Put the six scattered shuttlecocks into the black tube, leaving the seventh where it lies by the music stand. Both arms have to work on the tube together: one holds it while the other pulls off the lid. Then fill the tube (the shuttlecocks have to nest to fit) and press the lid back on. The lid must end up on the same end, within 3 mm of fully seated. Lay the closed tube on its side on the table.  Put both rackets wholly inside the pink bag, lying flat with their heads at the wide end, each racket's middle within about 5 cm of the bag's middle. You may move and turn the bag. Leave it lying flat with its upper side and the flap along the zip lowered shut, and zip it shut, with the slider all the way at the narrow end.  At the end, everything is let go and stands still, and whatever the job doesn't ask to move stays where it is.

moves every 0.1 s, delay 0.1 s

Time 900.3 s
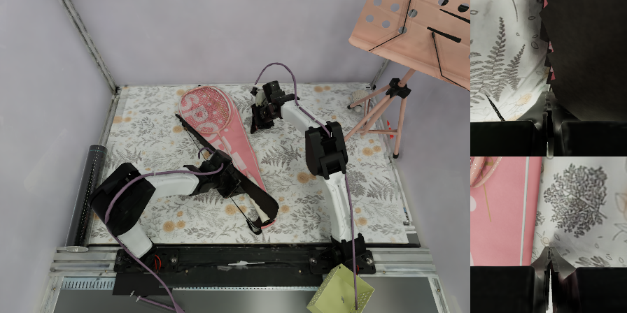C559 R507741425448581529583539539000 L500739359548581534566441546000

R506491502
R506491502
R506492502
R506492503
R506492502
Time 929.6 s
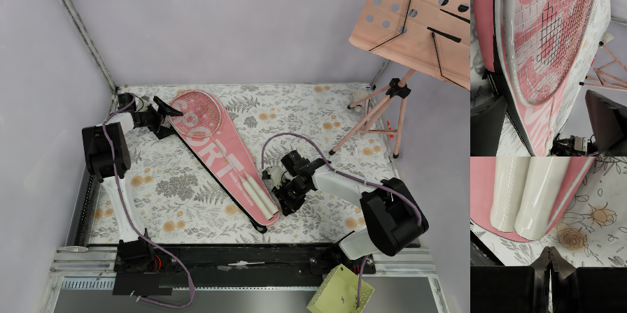C559 R531740337461592493558530576000 L437730429568552552540415533086

L505506493
L505507493
L505507493
L506507493
L504507495
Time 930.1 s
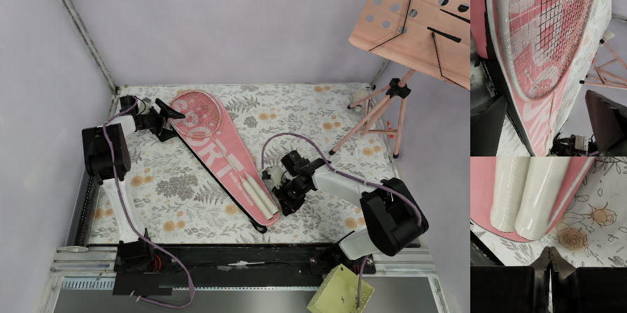C559 R531740337461592493558530576000 L439730427567552552541415533086

L502507497
L500508499
L500508499
L500508498
L500508498
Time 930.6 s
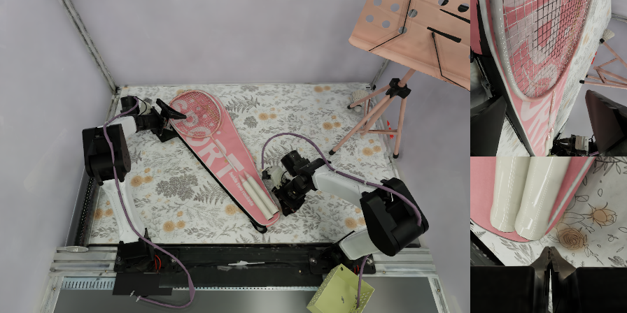C559 R531740337461592493558530576000 L439730426567552553541414532086

L500508498
L500506499
L500506499
L500505499
L499505498
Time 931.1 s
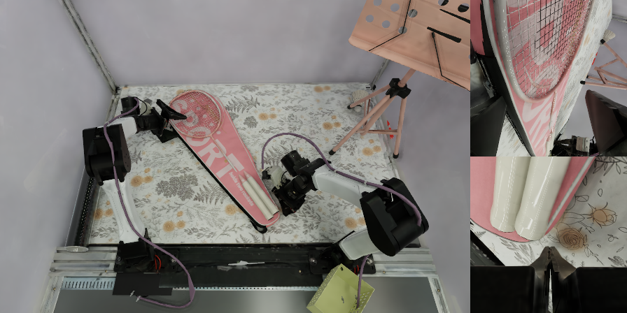C559 R531740337461592493558530576000 L439730426567552553541415532086

L499505498
L499505498
L499505498
L500505499
L500505499
L500505498
L499504499
L499504499
L494500494
L489495490
L484491492
L480488495
L475487507
L473486520
L473487530502502501500
